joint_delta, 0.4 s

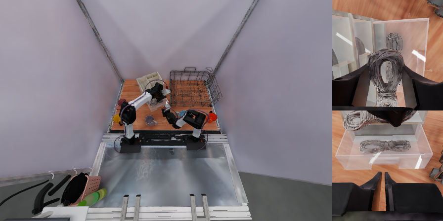R joints 57 105 29 70 31 3, 299 1 90, 89 44 -10, 44 -90 0, 5. L joints -35 113 94 -32 1 36, 420 27 135, 50 -38 -78, -85 -39 -36, 48. Camera -164 3 936, 47 -4 -88, -4 -100 2

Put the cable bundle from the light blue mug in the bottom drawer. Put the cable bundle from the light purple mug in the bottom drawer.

R500500500500499498499 L500499496495501499457
